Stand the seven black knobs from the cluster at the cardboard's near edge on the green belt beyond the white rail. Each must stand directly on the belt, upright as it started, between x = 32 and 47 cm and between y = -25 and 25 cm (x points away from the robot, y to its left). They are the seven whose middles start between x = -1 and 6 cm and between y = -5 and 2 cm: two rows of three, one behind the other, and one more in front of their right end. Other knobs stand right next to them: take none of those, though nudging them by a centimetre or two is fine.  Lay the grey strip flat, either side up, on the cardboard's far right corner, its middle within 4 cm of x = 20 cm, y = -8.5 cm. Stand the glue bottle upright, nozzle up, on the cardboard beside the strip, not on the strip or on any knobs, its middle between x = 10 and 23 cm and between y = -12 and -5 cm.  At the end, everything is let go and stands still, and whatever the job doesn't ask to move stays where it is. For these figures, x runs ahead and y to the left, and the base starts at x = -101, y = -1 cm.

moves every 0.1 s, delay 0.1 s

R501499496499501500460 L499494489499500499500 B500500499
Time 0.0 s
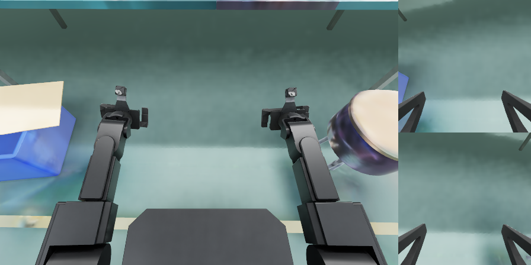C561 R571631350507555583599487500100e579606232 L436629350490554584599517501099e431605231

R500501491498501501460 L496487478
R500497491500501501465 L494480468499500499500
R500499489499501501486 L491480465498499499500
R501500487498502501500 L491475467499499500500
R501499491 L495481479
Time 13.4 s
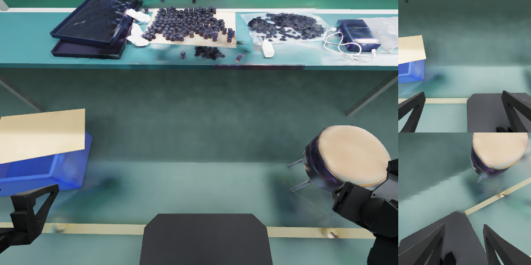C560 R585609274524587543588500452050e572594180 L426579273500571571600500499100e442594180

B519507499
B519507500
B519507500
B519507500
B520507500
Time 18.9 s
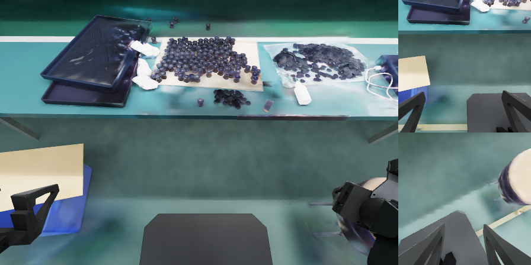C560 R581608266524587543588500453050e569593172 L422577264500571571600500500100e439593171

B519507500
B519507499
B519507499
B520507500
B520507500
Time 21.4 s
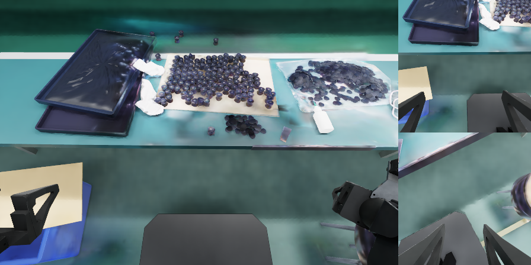C560 R583608271524587543588500453050e571593177 L424577269500571571600500500100e441593175

B519507500
B519507499
B519507499
B520507500
B520507500
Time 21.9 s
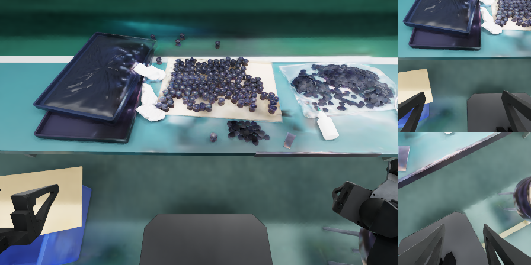C560 R584609270524587543588500453050e571594176 L424578269500571571600500500100e441594175

B520507500
B519507500
B519507500
B519507500
B519507499
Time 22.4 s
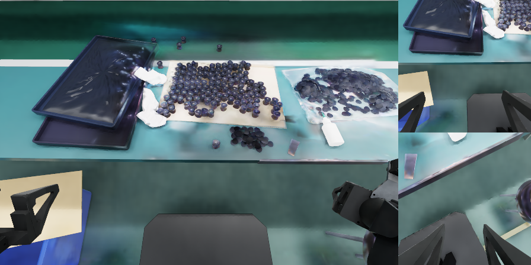C561 R583612265524587543588500452050e570597171 L423582264501571571600500499100e439597171

B520507499
B520507500
B520508500
B520508500
B519508500
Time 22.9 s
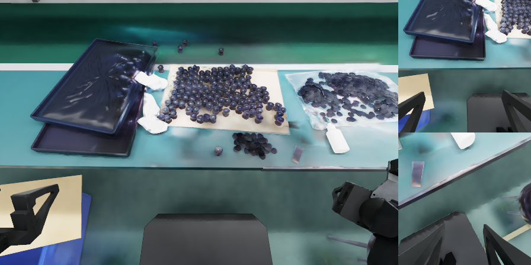C560 R585613271524587543588500453050e573598176 L426582269500571571600500500100e442598176

B519507500
B519507500
B519507499
B519507499
B520507500
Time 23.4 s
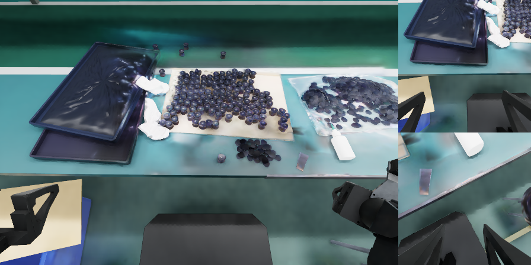C561 R583609266524587543587500451050e570594172 L424578267501571571600500498100e439594173

B520507500
B520507500
B520507500
B519507500
B519507499
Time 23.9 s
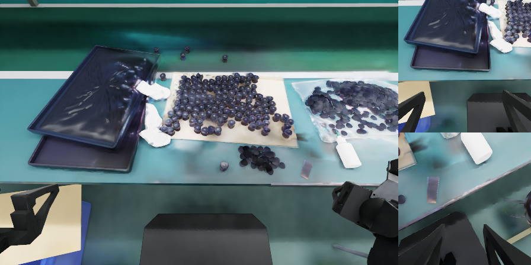C560 R587608270523587543588500453050e575593176 L427577268500571571600500500100e445593174

B519507499
B519507500
B519507500
B519508500
B519508500
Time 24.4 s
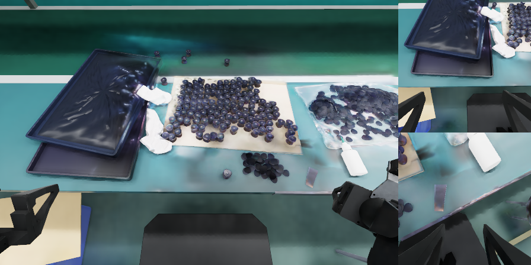C560 R586608267524587543587500451050e572593173 L427578268501571571600500498100e442593174

B520508500
B520507500
B520507500
B520507499
B519507499
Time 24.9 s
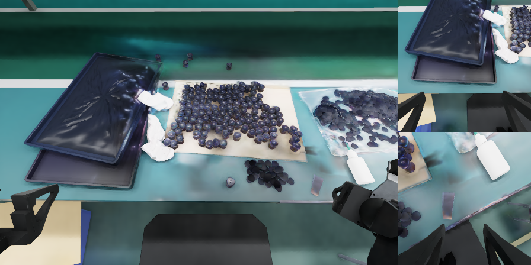C561 R587607268524587543588500452050e574592173 L428576267500571571600500499100e444592173

B519507500
B519507500
B519507500
B515506500
B510504500
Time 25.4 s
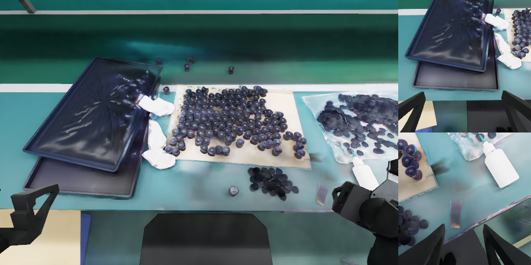C561 R583608269524587543588500452050e571593175 L424577269501571571600500499100e440593175

B506503500
hold
hold
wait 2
R498508502497501502500
R497517504494502504500
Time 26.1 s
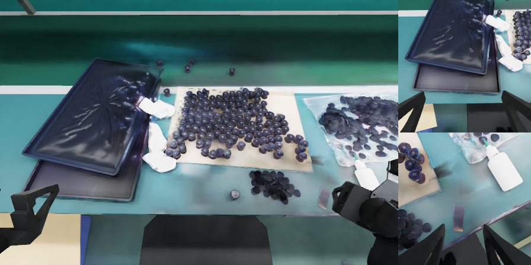C560 R584611268524587542588500452050e571596175 L425580268500571571600500499100e441596174

R496525507492502506500
R495524507492502505500
R495519504494501504500
R495515503497501503500
R495514502498500502500
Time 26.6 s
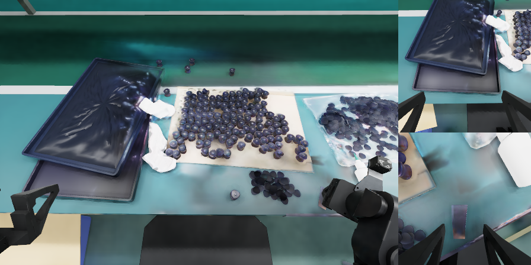C560 R584620270520593532586499450050e571599180 L425580268500571571600500499100e441596174

R494513502
R494508502
R494507501
R495507502
R494510500e502499500
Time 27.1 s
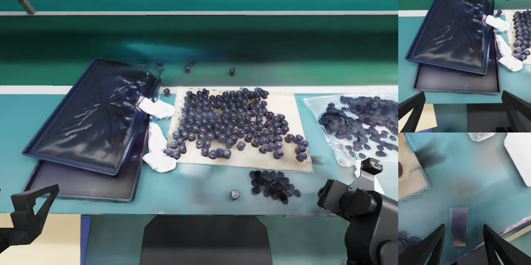C560 R584625270519593531586499449050e571599180 L425580268500571571600500499100e441596174

R494510500e503499500
R495509500
R499506499
R498506498
R498506498
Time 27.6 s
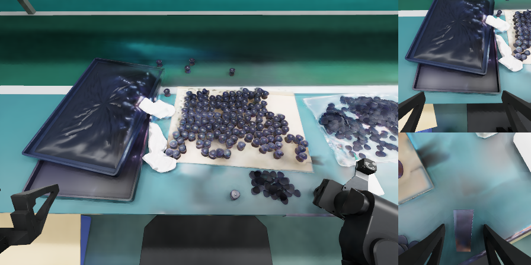C560 R583627271518593532586501449050e571599180 L425580268500571571600500499100e441596174

R498506498
R498506498
R498505498
R498505498
R498506498
R498506498
R498505498
R498506498
R498506498
R498505498
R498506498
R498506498498500501495
R498506498498500501495
R498506498498499501491
R498505499498499501491
R497505499498499501491
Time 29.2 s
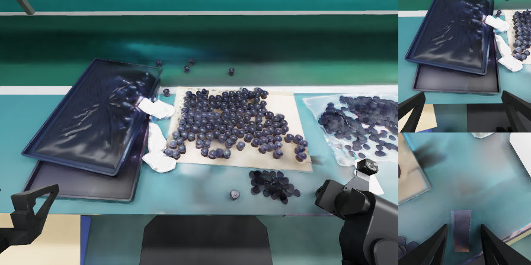C560 R583627271519593532585501448041e571599180 L425580268500571571600500499100e441596174

R496505499498499501491
R496506499498499501491
R496504499498498501491
R496504499498498501491
R497503498498499501491
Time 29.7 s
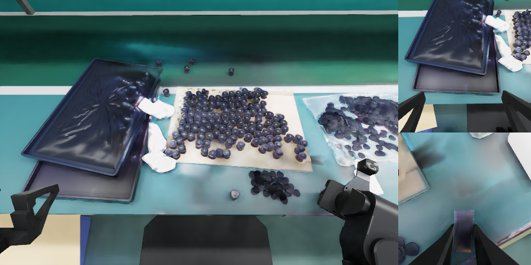C560 R583627271519593532586500448024e571599180 L425580268500571571600500499100e441596174

R497503499499499501491
R497503499499499501495
R497503498498499501495
R497488499498499501495
R497473499499499501505
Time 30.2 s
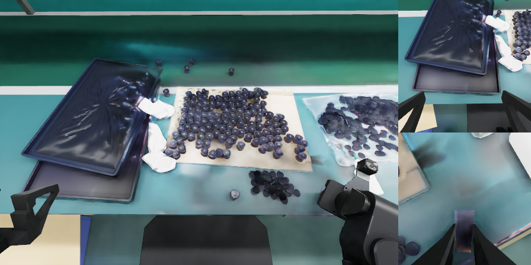C560 R583627271518594530586500448022e571599180 L425580268500571571600500499100e441595174

R500466511502496499500
R503470514505496498500
R504476512505498498500 Le506493497
R500485512503495499500 Le523490492
R499486510502496499500 L500501498
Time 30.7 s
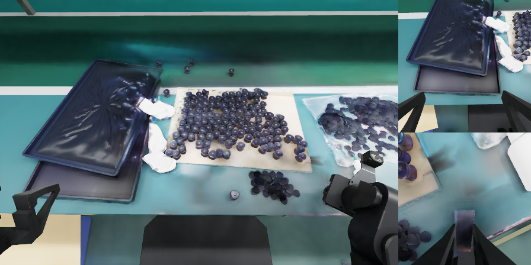C560 R582621273515594530588501453022e576600184 L425581268500570571600502498100e442595174

R503484504e510490506 L500496498499498497500e513485491
R504481505502499497500 L499493501e505484491
R501481503 L500497498e506482491
R502480503 L500496497
R500480513502492500500 L500496498
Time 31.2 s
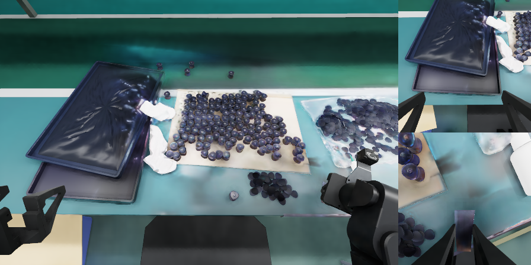C560 R583620273515594530589500455022e582598185 L426583267500570572600500500100e447594172

R499481522503484500500e563482526 L500497498
R504484531503478495500
R501490532503481497500
R496495533502481500500
R502495532501481498500e545482537
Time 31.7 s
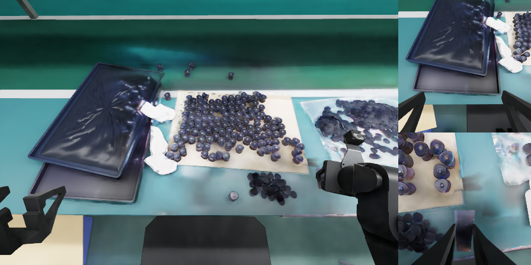C560 R580618283504594533598502483022e601594196 L426583267500570571600500500100e447594171

R504495533502482497500e548477540
R503495532501480496500
R501497531501481498500
R501496533502482499500
R503496532501482498500e532471539
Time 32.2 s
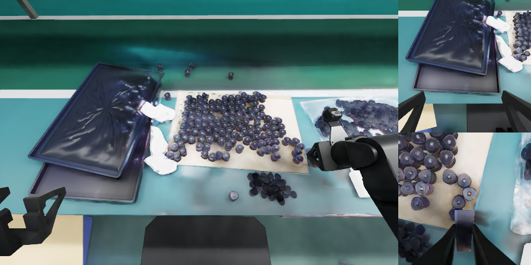C560 R578618298492594533598502519022e618586213 L426584267500570571600500500100e447594171

R503496532501482498500e532468542
R506496531501481496500
R502498532501482498500
R500499532501482499500e511480537
R504497533501483499500e512476538
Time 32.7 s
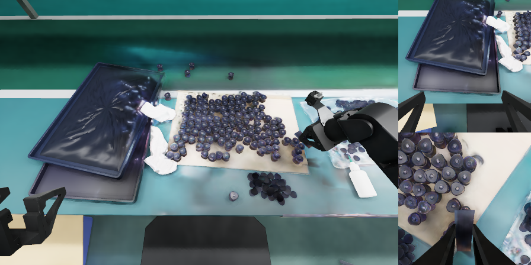C560 R576618312480594529586502552022e627577231 L426584267500570571600500500100e447594171

R508497532501483497500
R504498533501483498500
R501499532501483499500
R500498534501483500500
R496499533500483501500e492486542
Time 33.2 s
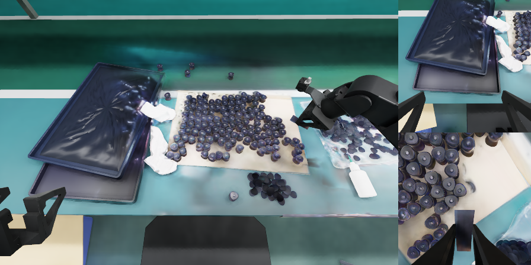C560 R577617326474594522563499578022e629568249 L426584267500570571600500500100e447594171

R494499534500483501500e488486544
R496499533500482500500
R495500534500483500500
R495503532500483500500
R495503531500483500500
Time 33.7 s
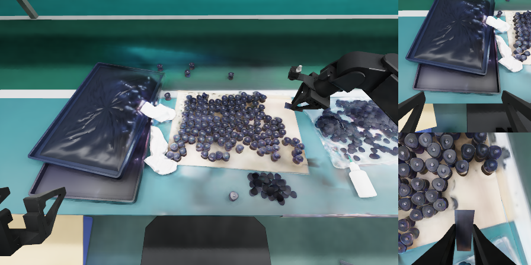C560 R575617341467594511532500595022e623563268 L426584267500570571600500500100e447594171

R497511526500488500500
R495516522500493501500
R493516515499495502500
R494507510
R494502508e497489510
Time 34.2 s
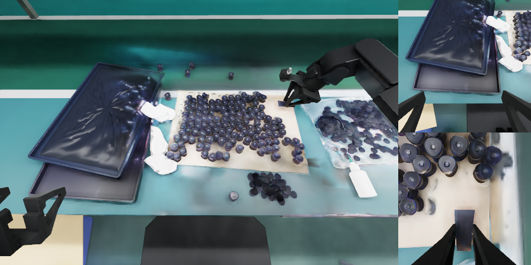C560 R576625349467594504513501599022e613561282 L426584267500570571600500500100e447594171

R495503506e500488508
R501509500500498497500
R506507501
R502504503
R499504503
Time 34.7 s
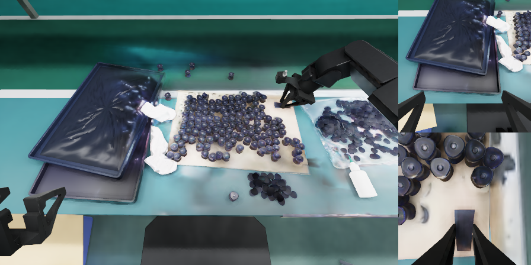C560 R574629350465594504513501599022e611558285 L426584267500570571600500500100e447594171

R499504503
R497504503e499492505
R497505502e499492505
R499504498
R499502499
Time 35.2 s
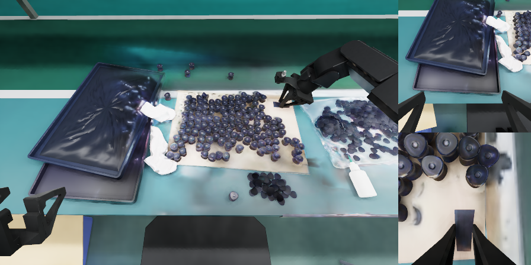C560 R574630352465594505513500599022e611556287 L426584267500570571600500500100e447594171

R499502499
R499502499
R500502499
R500502498
hold
R499501499
R499501499
R499501499
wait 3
R500487495500500500518
R500473492500500500518
R498468486503504503512
R497466484506509505500
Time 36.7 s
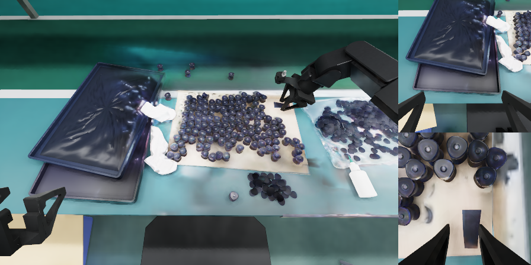C560 R573627349466594503516502599038e613557283 L426584267500570571600500500100e447594171

R493479473507511506500
R489488469507512506500
R485488466507512507500
R485485468508513507500
R486485468508513507500
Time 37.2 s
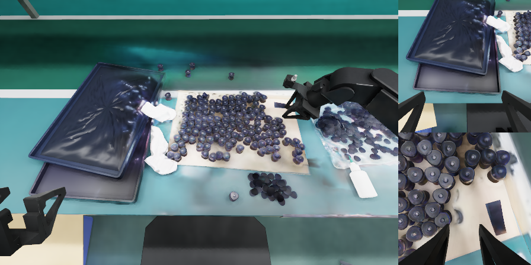C560 R571623336461590521543497590039e626563262 L426584267500570571600500500100e447594171

R486485468508513508500
R485485468508513508500
R486485467507513507500
R486485468507514507500
R486484469508514507500
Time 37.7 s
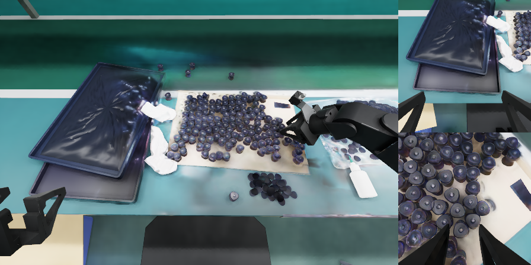C560 R567623321461583540568497573039e631568240 L426584267500570571600500500100e447594171

R486485468508513507500
R485485469508514507500
R485486472507513507500
R482486476506511509500
R485487483506509507500
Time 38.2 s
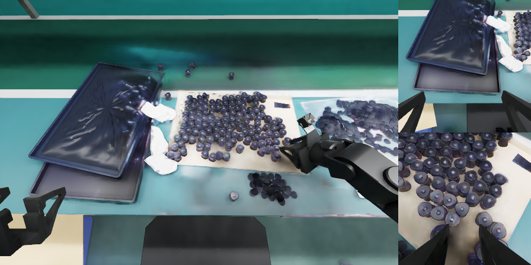C560 R563622305468576557586498551039e631572222 L426584267500570571600500500100e447594171

R490489488505505504500
R492492491503501503500
R496493495503500502500
R497492498503501502500
R498492497503501501500
